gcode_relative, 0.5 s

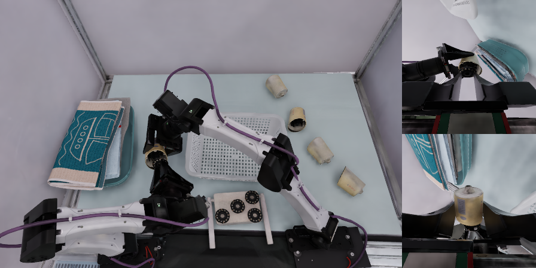R 269 199 183, 12 62 -77, 4 -78 -63, 63. L 200 171 195, 94 5 -33, -29 64 -71, 33. Camera -171 24 959, 54 3 -84, -5 -100 -6

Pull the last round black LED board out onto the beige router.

T1 G91 G1 X-3.2 Y1.2 Z-1.1 A-0.3 B-0.2 C0.2 S22.0
T2 G91 G1 X-6.2 Y-0.4 Z1.8 A0.2 B0.3 C0.3 S0.1
